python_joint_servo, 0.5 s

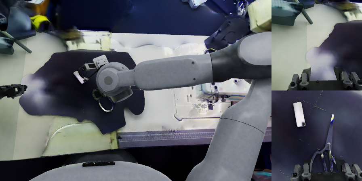R joints -142 -64 92 116 154 -21 55, 370 -16 37, 18 7 -98, 46 -89 2, 52. L joints -7 4 51 -135 -130 33 -48, 370 284 110, 44 -13 -89, -2 -99 14, 52. Camera 125 -7 846, 30 -16 -94, -5 -99 16
right.servo_j([-2.472, -1.116, 1.614, 2.024, 2.680, -0.363, 0.966])
right.gripper.move(0.052)
left.servo_j([-0.116, 0.077, 0.894, -2.350, -2.270, 0.583, -0.836])
left.gripper.move(0.052)

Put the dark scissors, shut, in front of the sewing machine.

right.servo_j([-2.384, -1.088, 1.674, 2.058, 2.787, -0.410, 1.015])
right.gripper.move(0.012)
left.gripper.move(0.053)
